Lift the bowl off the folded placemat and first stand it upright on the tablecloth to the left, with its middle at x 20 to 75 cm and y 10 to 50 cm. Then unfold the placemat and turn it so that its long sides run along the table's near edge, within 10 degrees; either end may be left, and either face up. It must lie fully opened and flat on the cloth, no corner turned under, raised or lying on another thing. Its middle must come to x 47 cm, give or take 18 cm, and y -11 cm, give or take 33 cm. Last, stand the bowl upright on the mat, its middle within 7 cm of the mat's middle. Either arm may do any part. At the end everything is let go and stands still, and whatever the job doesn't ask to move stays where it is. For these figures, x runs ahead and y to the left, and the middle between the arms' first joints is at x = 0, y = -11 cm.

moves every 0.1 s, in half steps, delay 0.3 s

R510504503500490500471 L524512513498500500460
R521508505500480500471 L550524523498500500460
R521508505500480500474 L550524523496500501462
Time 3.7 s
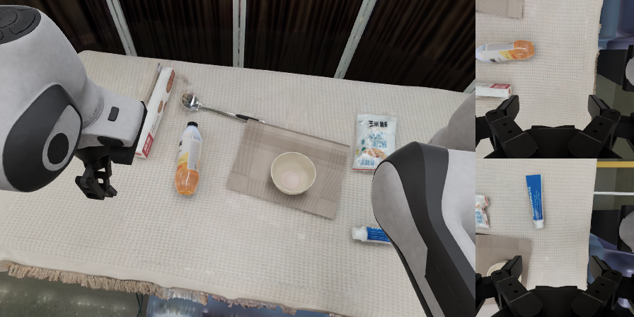C564 R570644294502600495485495401085e552556180 L446640315502600500486500401085e428557197

R529512506500476500489 L569536529494500501476
R535518507500472500500 L578542536490498499491
R540522509500468500500 L591548544490498499500
R533522507498472498500 L578542540490498499500
R533526505498470498500 L580544541490498499500
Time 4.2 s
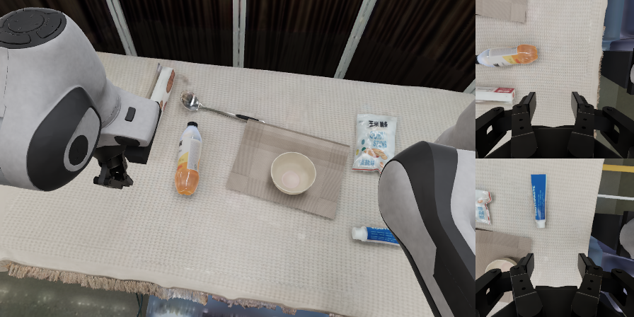C564 R572644294501600496493496400056e552556181 L451643317501600501485501401045e429555200

R531526508498468498500 L583544543490498499500
R533526507500466498500 L591546546490496499500
R527524506498472498500 L578540538490496499500
R527524506498470500500 L582542539490498499500
R529524508498468500500 L584544541490498499500
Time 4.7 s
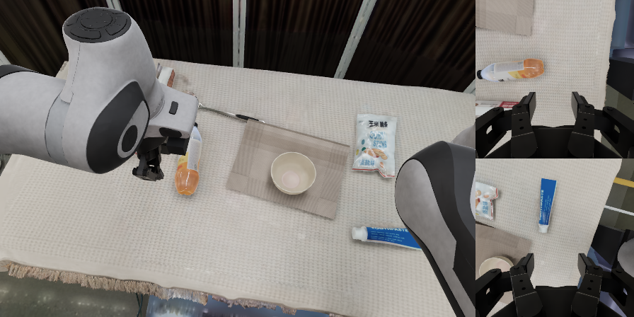C564 R578645295501600498510498401056e554555182 L464649323501600499485499401045e432551213

R532526510500464498500 L593548544490498497500
R527524508498470498500 L580542537492496497500
R527524508498470498500 L584544539490496499500
R529524508498468498500 L586546540490496499500
R534524509500466498500 L593548544490498499500
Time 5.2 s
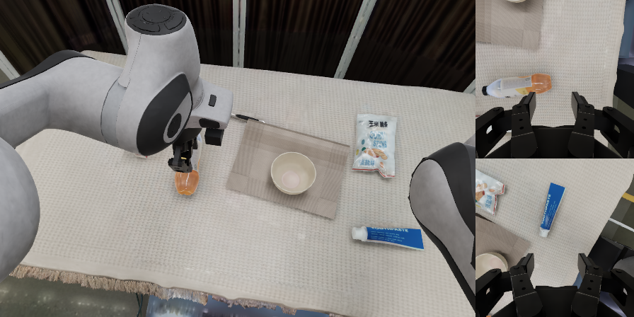C564 R583647296501600499526499404056e556554184 L477655330500600496485496401045e436548227

R529522508498470498500 L580544537492498499500
R530522510498470498500 L580546539492498499500
R530522510498468498500 L580548541492498501500
R534522513498466498500 L587550544492498501500
R530520512498472498500 L574544538494498503500
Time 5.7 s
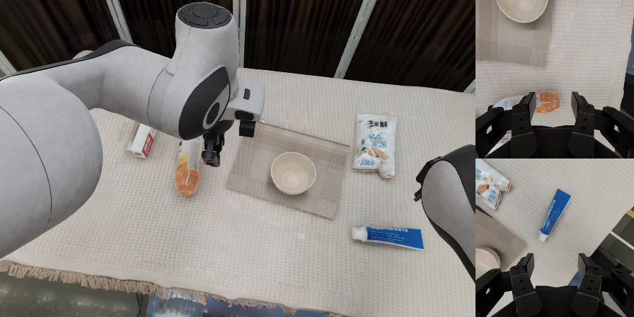C564 R588649297501600500542500409056e558553186 L490661335500600492485492401045e441549242

R532520512498470498500 L577546542495498505500
R534520513498468498500 L577548544495498505500
R536520515498464498500 L584550549495500505500
R532518514498470498500 L570546541495500505500
R530516514498474498500 L573548542495500505500
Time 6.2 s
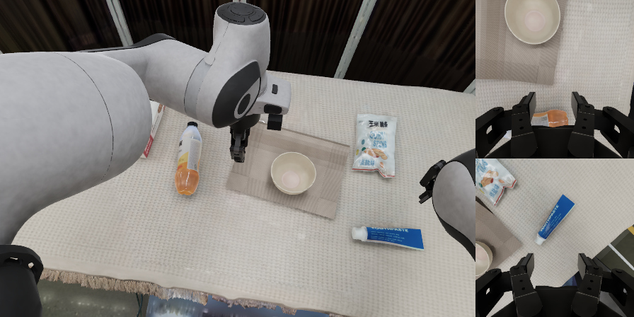C564 R592652298500600501556501417056e560553188 L503667341501599489486489402045e446552255

R528516512498476498500 L575550542493500505500
R528516512497474496500 L581550545493500507500
R526514511497478496500 L568544537493500507500
R519512509497484496500 L572546538493498507500
R513510508497490496500 L570546539493498507500
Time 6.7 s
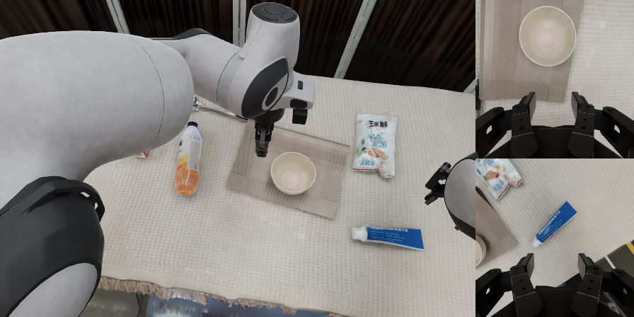C564 R596653299499600502567502426056e562552190 L514672347502599487485488402045e451557266

R509508507495492497500 L568544539493498507500
R509508507495494497500 L564542538495500507500
R509508507495494497500 L549534530495500507500
R509508505 L540530527497500506500
R506506503 L531526522497500506500
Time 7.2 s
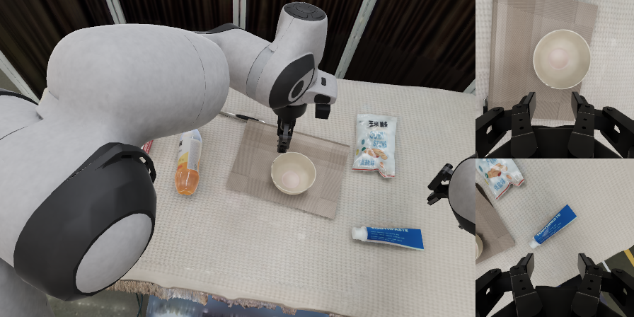C564 R598654299499600502572502431056e563552191 L528679353501599484485484402045e459566278

R504504501 L527522520497498506500
L525522517497498506500
L520522515499500506500
L520522515499500506500
L518522514499500506500
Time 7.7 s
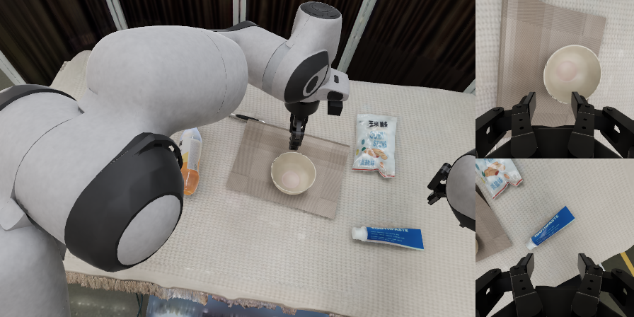C564 R600656300500600500574499433056e564551194 L535682356501598482485482403045e463572283

L518520514497498508500
L514518512499498508500
L510516511499500508500
L505516507499500506500
L501514506499500506500
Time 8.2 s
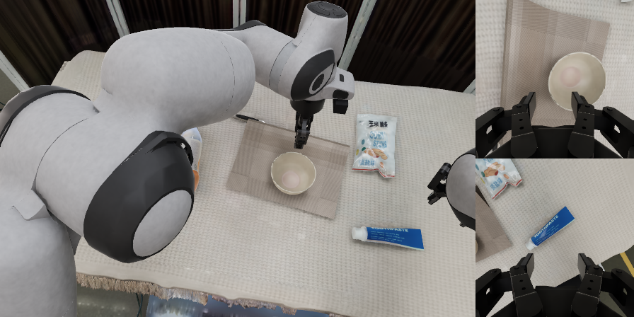C564 R600656300501600500574499433056e564551194 L538684358501598481485482403045e465575286

L499512504499500506500
L499512504499500506500
L501512504
L503510504
L503506504
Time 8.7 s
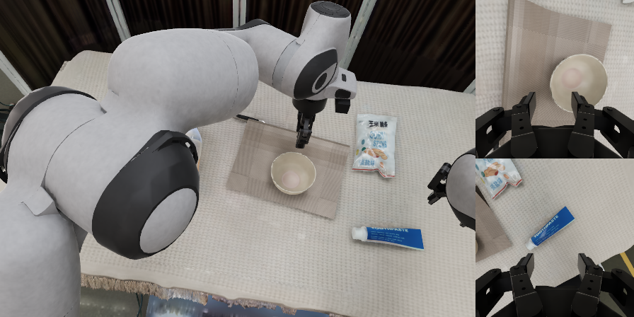C564 R600656300501600500574499433056e564551194 L539684358500598481485481403045e466577287

hold
hold
L498496500
R497502496 L498496498
R497502496 L497498496
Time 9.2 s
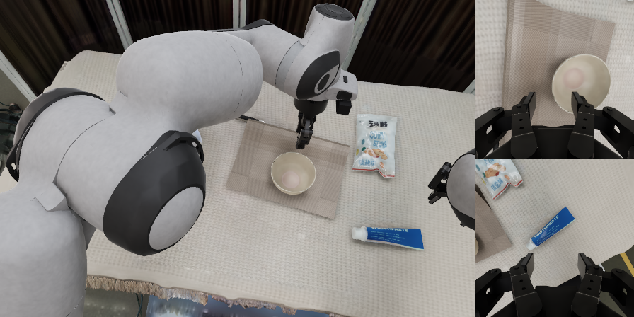C564 R600655300501600500574500433056e564551194 L539686359498598480486480403045e467579288

R498502498 L497498496
L497498496
L497498496
L497498496
R498504500500488500500 L497522492
R498508500500476500500 L498548488
R496512501500464500500 L498570486
R496516503502460500500 L502580488
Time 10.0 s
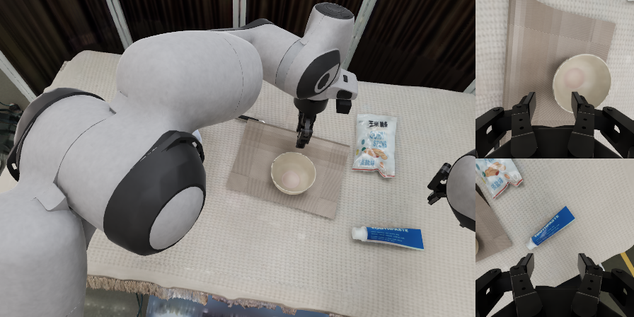C564 R600655300500600500574500433056e564551193 L539686359498598480486480403045e467579288

R495514505502462502500 L503576492
R495514505502466502500 L505566495
R497510506502470500500 L506552499
R497508506502474500500 L504540501
R497506506502478500500 L504532501
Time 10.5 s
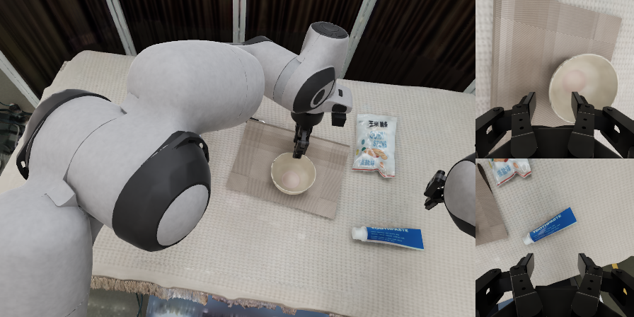C564 R599657299500600500586500449056e565551193 L539696356497598479485479403045e468581289

R497506506502482500500 L504530501
R499506506502484500500 L504528501
R499506506500486500500 L504528501
R499508506500476500500 L504522501504498497460
R499512506500468500500 L505518503504498497460
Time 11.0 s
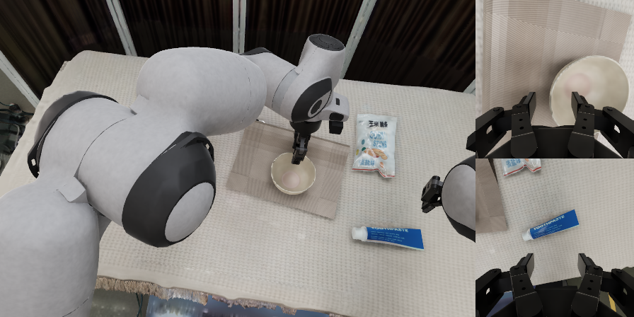C564 R599659299500600500592500461056e566551193 L539702356497598479485479403045e469583291

R499510506502474500500 L503514504504498497460
R499508506502484500500 L503510504504498499472
R501506506502492498500 L503510504504500499486
R501502506 L505510503
R501502506 L502510502504500497495
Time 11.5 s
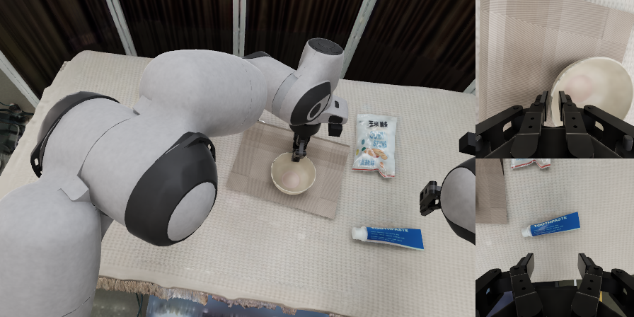C564 R598660299499600500596501474056e568551193 L539704355497598479486479403009e470584291

R499502506 L502510502502500498495
R499502506 L502510502
R501502504 L502510502
L502510502
L502510502
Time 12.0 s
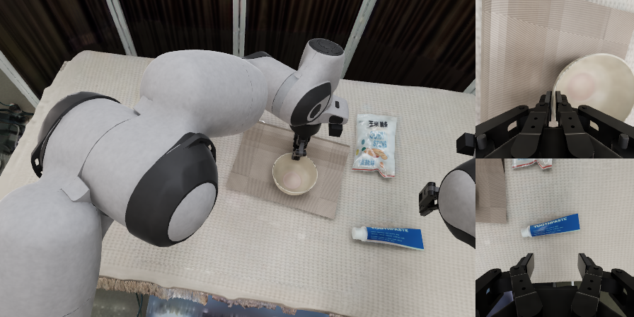C564 R598660300500600501597500476056e568551193 L539704356497598480486480403005e470584291

L502510502
L502510502
L502510502
L502510500
L498480500
L496450501
L494442499
L485414496
L477396491
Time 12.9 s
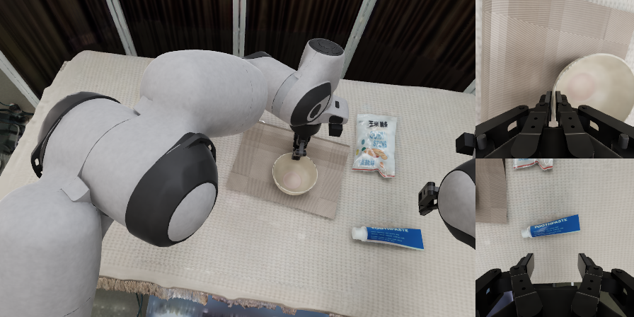C564 R598660300500600501597500476056e568551193 L539703356497598480486480403005e470584290

L466382485
L467402482
L444416478
L425432472494498499495
L407440469492500499495
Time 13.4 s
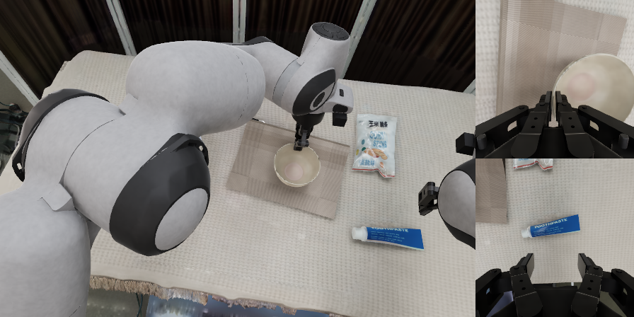C564 R598660300500600501597500476056e568551193 L539692358497599484485483402005e468579287

L423452470492500497495
L419460467491502495495
L416468465491502495495
L406474465493504493495
L425478470493504493495
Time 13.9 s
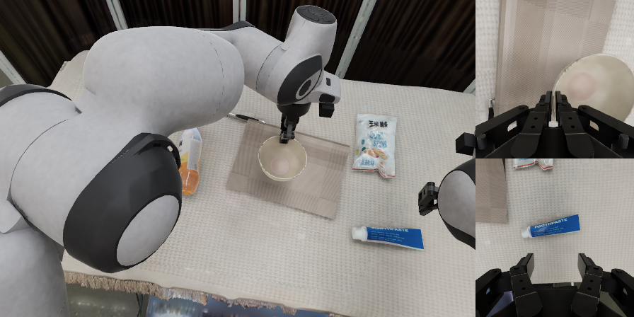C564 R598660300500600501597500476056e568551193 L527683357496599484488484402005e462571282

R489502506498492500500 L421478469495504493495
R479506511500486500500 L417478469495502493495
R470510514500480500500 L410478466495502493495
R473510512500484500500 L427478470495502493495
R467514513498480500500 L423476470495502493495
